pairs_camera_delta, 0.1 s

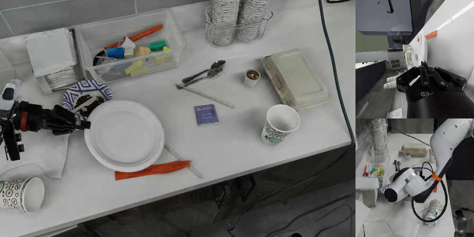R -248 19 808, 95 16 28, -32 47 82, 4. Camera 804, 2 -52 -85

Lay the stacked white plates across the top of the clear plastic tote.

position x=+9 y=-67 z=-35 rotation rx=-0.8 ry=-0.9 rz=-7.7 grip=-4
